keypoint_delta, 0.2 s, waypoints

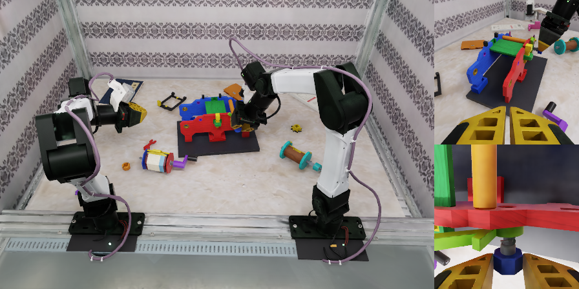R 72 724 849, -40 89 21, 92 38 12, 22. L -221 631 806, 83 29 47, 49 0 -87, 0. Camera 820, 0 69 73, 100 0 0

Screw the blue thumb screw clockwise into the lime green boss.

R490495502538515508499496503 L500500500
